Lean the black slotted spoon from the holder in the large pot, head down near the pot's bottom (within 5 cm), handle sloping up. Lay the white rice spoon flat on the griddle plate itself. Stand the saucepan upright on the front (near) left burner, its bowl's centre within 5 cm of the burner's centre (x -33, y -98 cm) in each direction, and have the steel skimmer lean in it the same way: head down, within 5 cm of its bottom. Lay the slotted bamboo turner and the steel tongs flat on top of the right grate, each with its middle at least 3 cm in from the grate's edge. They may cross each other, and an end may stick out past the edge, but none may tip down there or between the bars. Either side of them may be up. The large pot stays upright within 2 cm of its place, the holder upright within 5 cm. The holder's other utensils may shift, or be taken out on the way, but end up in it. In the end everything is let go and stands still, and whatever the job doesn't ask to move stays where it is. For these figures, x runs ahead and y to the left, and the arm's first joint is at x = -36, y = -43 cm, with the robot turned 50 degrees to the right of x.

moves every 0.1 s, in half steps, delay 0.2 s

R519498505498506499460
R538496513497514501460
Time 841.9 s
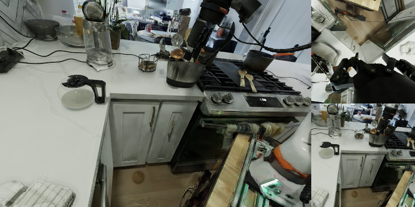C539 R532540359484598489448482416088e648469306

R579492524496526500460
R614486533493536502463
R650478539491546501473
R672474539491554501482
R683474537490558503492
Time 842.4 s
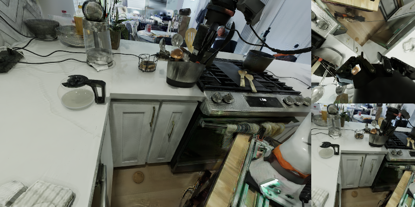C539 R541540364483598489439481423050e652470303

R688478536491560501500
R687480538491560501500
R684484539491560501500
R679484546491562501500
R675486553490564498500
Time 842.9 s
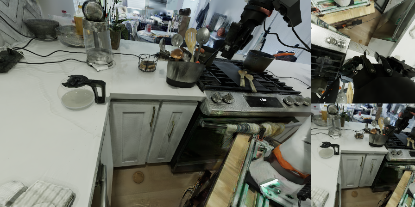C539 R573536375478597489416475451037e665475290

R661488567488568498500
R646490578486570499500
R622494595486570499500
R604494609484570498500
R577496628482572495500
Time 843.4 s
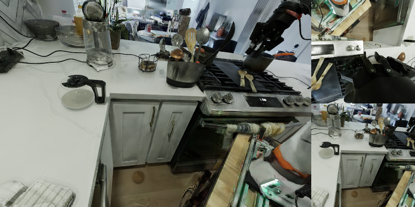C539 R603534388472596493405471491037e667479282

R557498646482572495500
R530504666482572495500
R510508678482572497500
R487510688483572500500
R472512695483572500500
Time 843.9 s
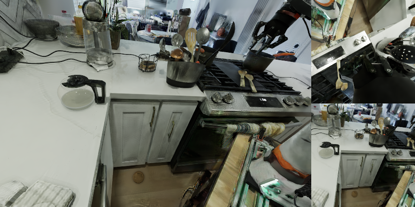C539 R616533409470595498411472536037e658474292

R457514698483570500500
R449516697483566500500
R445516697486566499500
R442516699486564499500
R440514698487564499500
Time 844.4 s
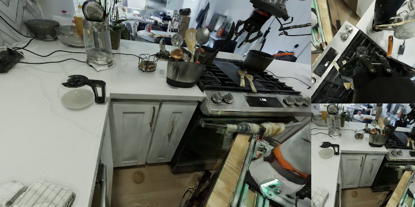C539 R610537440469595503435477573037e645469318

R439512697487564501500
R444512682489558500500
R452510668489552500500
R466506633489540500500
R475502602489532500500
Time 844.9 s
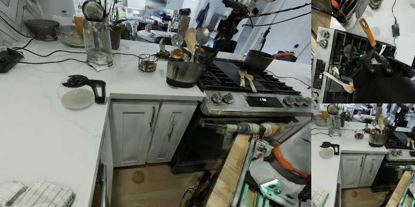C539 R599540472471595508468482593037e631476345

R487496566493520502500
R494490538495512502500
R497488518495506502500
R499486508495504502500
R500488504
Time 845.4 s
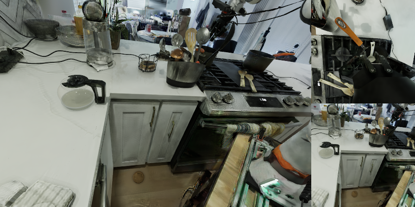C539 R595543486473596510483485597037e626486360

R500490504
R500494504
R500498504
hold
hold
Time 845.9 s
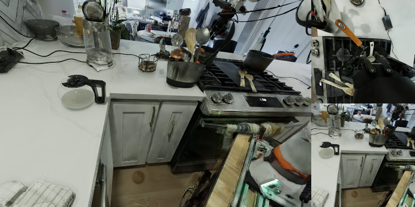C539 R595541487472596508484487598037e625487362

hold
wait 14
R499514508502494501500
R499530519502488501500
R496556537504480501500
R495578556506472500500
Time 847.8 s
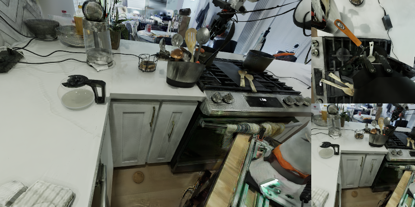C539 R595542488472596508483487598037e625489364

R488594560506476500500
R481600559506482500500
R476592551506488500500
R473582541506492500500
R476564534508494501500
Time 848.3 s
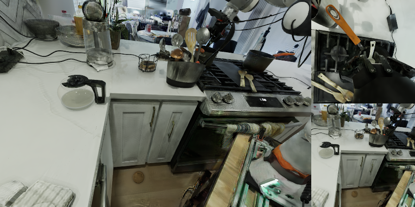C539 R593557492471596504473488596037e624494369

R480554529508494501500
R487536523508496501500
R491522518506496500500
R492514514506496500500
R492510514506496500500
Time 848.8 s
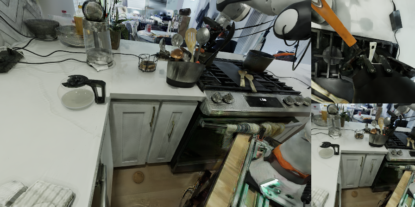C539 R591565495471596504472487595037e623497372

R492510514506496500500
R494510515506496500500
R496510511504496500500
R497508507
R499506504
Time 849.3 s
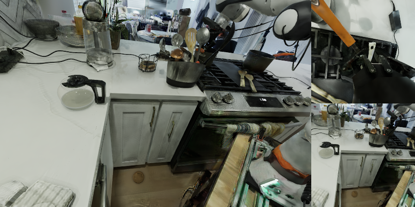C539 R590566496471595506471485595037e623497372

hold
hold
hold
hold
R500498500500500500463
R500498500500500500463
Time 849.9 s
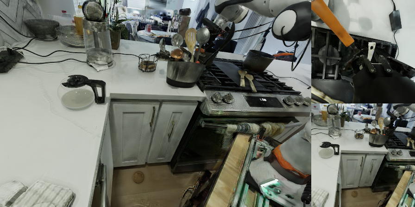C539 R590567496471595506470485594037e622498372

R500498500500500500466
R500498500500500500476
R500498500500500500482
R500498500500500500482
R500498500500500500482
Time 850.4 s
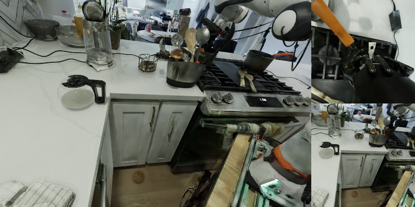C539 R590567496471595506470485594018e622498372

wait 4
R498478499
R494458498
R488438493503494497490
R482426485505490491490
R476422474508480484490
R472422468513472477490
R483436461515468473490
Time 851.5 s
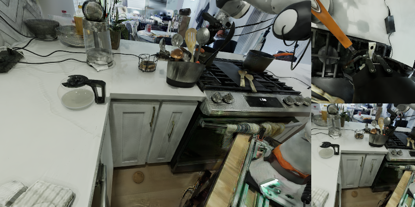C539 R587559498471595510468481593018e622497371

R496450460517466472490
R520466454520460469490
R536480452524456466490
R545486445527452463490
R546488436529450464490
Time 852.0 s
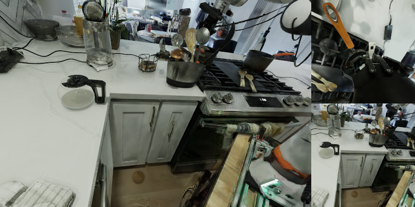C539 R582547494482597517446476580018e619491365

R545488429529448464490
R544488425529446464490
R547490428528450468490
R549494433524454471490
R566500446520462476490
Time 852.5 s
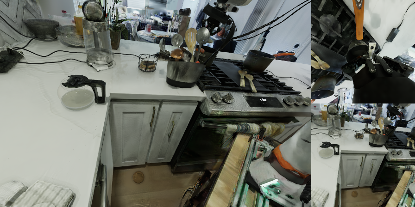C539 R588543489496594533419477554018e622481351

R581506458516468481490
R611512474513472484490
R634516486510476485490
R660518496510478485490
R673518503512480485490
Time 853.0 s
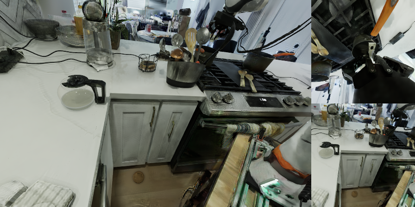C539 R600542485500590544407483534018e629474340

R674520505511480487490
R668522505511478489490
R645538507508480490490
R625550510507482492490
R593578515507486494490
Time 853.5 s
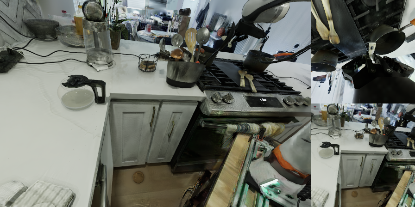C539 R633545488502587550403489522018e636473338

R573604522505488493490
R549638528503492493490
R536662533502496494490
R523664535
R519656533
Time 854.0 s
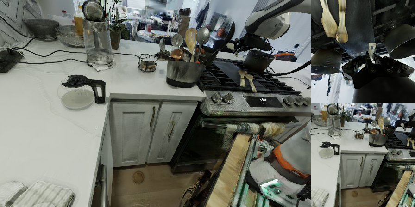C539 R650560491500585553402491516018e636475344

R515624527
R514594520
R509562516
R505542515
R502522511
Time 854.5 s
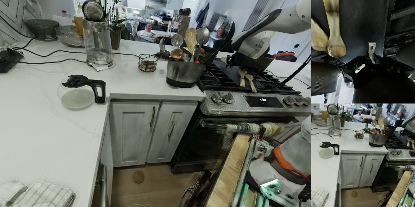C539 R653587494502585552402492516018e633483358

R502512511
R503506510
R503506510
R503506510
R503506510
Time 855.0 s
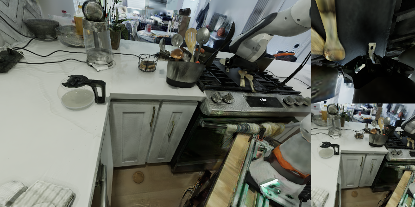C539 R653589495501585553402492516018e633484360

R502506507
R502506505
R501506503
R500506500
R501506498
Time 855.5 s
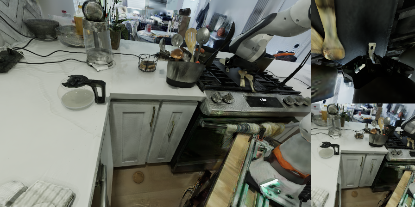C539 R653589496501584554401492515018e634485361

R501506498
R499506497
R499506497498500499525
R499506497498500499525
R499506497498500499525
R501506496498500499516
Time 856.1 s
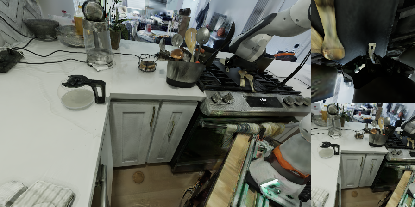C539 R653589496501584554401492514022e634485361

R504504495498500499507
R505504493
R505504493
R505504493
R505504493
R505504493
R505504493
R505504493
R505484487
R504466480
R502432468496500500500
R495402457492498503500
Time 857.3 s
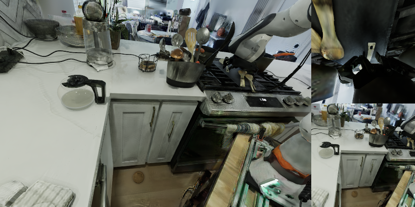C539 R653589496502584554401493514043e634485361

R483390450485500511500
R476390446478500517500
R472396444467500524500
R470400445458500526500
R467396446449500532500
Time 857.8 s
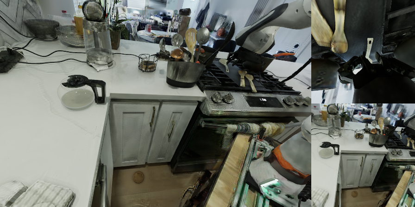C539 R653578492498588548401490513043e635481355

R469392447445500532500
R465396446440502533500
R460404448438502534500
R446420451438502534500
R437434452436502533500
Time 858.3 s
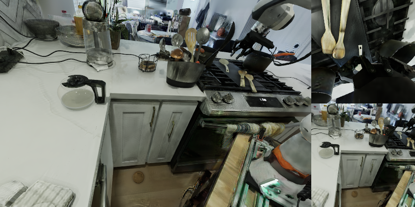C539 R646561481477596516405474516043e638480354

R424448447436502531500
R417452442435502530500
R409456435435500529500
R407454430435500529500
R407452425435500529500
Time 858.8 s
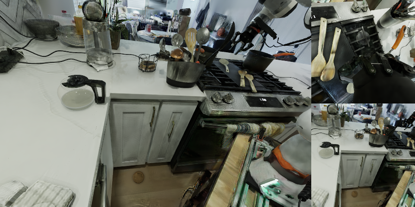C539 R631552469454586478413460527043e641489366

R406450423435500529500
R406450421435498529500
R408450417436498527500
R407462413437498525500
R405472407439496524500
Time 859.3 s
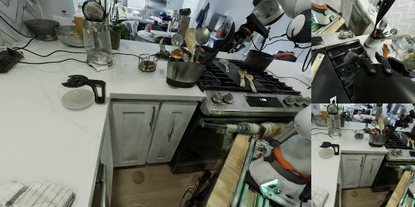C539 R611547455437557448422453542043e643499376

R409492403445498520500
R414508400450498517500
R432510409460498510500
R448502420468500505500
R469486441481500499500
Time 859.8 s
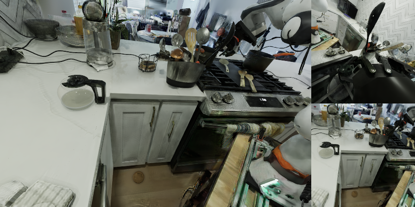C539 R594550442431526432429454554043e641502378

R484472457489502496500
R494466470494502493500
R497464475497502492500
R498468478497502492500
R497470480497502492500
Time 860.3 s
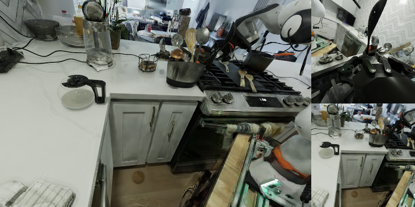C539 R589553436431516429431457558043e639501378

R496476481497502492500
R496482488498502493500
R497492492
hold
R502506501
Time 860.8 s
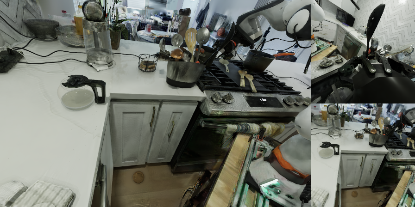C539 R588549433431517430430459559043e639498375

R503508503
R503508503
R503506503
R501504503
R501504503
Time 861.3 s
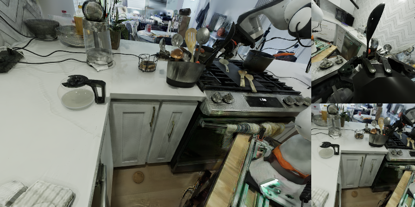C539 R588549432431518430430461560043e639496374

R501504503
R501504503
R500502504
R500502504
R500502504
R500502504
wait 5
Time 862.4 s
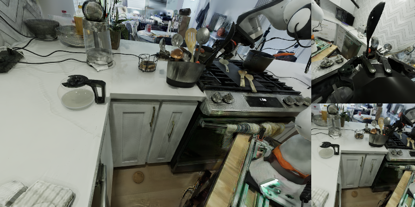C539 R588549433431518430430460559043e638497374

R501498496
R501498496
R491500486
R479504472502498501500
R462508455
R448512439503500499500
R445512436
R450508436503504497500
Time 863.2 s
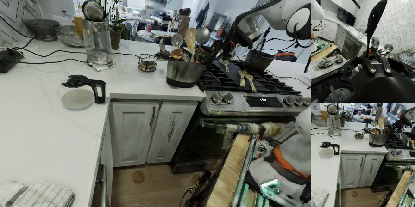C539 R586551431432518429429459557043e637496374

R460502442503506497500
R468502449503506499500
R481498460503508499500
R492498471503508499500
R497498480503508499500
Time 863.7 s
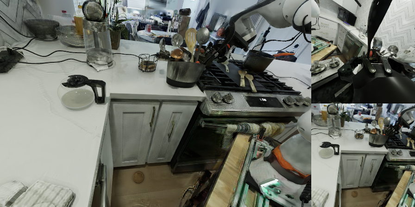C539 R577553423434519428428459556043e634492369

R499498485503506499500
R499498487501506498500
R499498487
R499498487
R500498489
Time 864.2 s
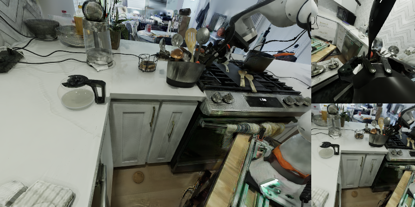C539 R576553422433520429428459556043e634490367

R498498493
hold
hold
hold
R499502504
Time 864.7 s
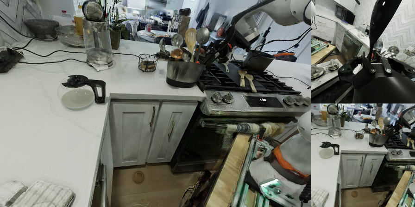C539 R576552420431520430429459558043e634487364

R499502504
R499502504
R500502504
R500502504
R500502504
R500502504
R500502504
R500502504
R500502504
R500502504
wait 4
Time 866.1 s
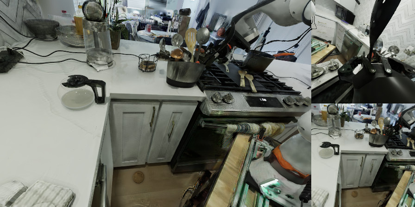C539 R576553420431520430429459558043e634488365

hold
R501496498
R501496498500500500460
R501496498500500500460
R501498498500500500461
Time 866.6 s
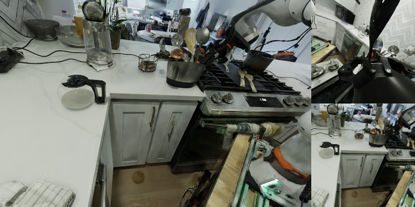C539 R576553421431520430429459558041e634488365

R501498498500500500470
R501498496500500500480
R501498498500500500488
R501498498500500500489
R501498498500500500489
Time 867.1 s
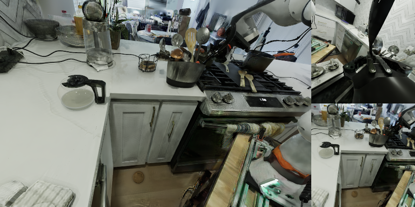C539 R576553421431520430429459558011e634488365

R501498498
R501498498
R501498498
R501498498
R505478493
R508458490
R515418482
R523386479
R527350474
R530330473
